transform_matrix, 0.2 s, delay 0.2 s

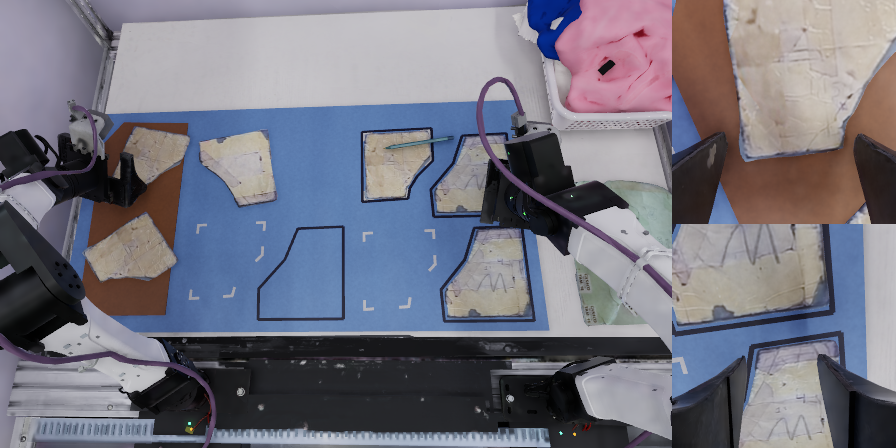R 303 -218 74, 52 0 -86, -9 -99 -6, 49. L 383 490 32, 66 -21 -72, -31 -95 0, 88. Camera 4 6 849, 33 7 -94, 3 -100 -7
right matrix: 0.851 -0.092 0.516 0.303 -0.108 -0.994 0.001 -0.218 0.513 -0.056 -0.856 0.074; gripper: 0.049
left matrix: 0.687 -0.312 0.656 0.383 -0.228 -0.950 -0.212 0.490 0.690 -0.004 -0.724 0.032; gripper: 0.088

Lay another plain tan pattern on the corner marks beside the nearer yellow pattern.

right matrix: 0.832 -0.409 0.374 0.343 -0.429 -0.903 -0.033 -0.197 0.351 -0.133 -0.927 0.085; gripper: 0.034
left matrix: 0.687 -0.311 0.657 0.383 -0.229 -0.950 -0.211 0.490 0.690 -0.005 -0.724 0.032; gripper: 0.089
